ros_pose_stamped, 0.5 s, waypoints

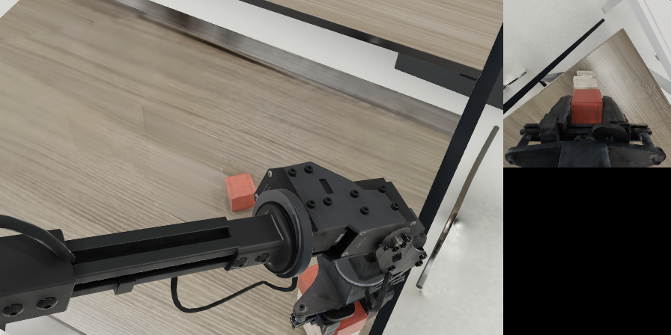R 218 -168 110, -1 0 -100, -81 59 1, 29. Camera 14 -193 601, 50 27 -82, 48 -88 0
pose: {position: {x: 0.2178, y: -0.1685, z: 0.1098}, orientation: {x: 0.454, y: -0.891, z: -0.005, w: 0.004}}
gripper: {position: 0.0287}

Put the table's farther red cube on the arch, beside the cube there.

pose: {position: {x: 0.2195, y: -0.1659, z: 0.0983}, orientation: {x: 0.455, y: -0.891, z: -0.007, w: 0.005}}
gripper: {position: 0.0179}
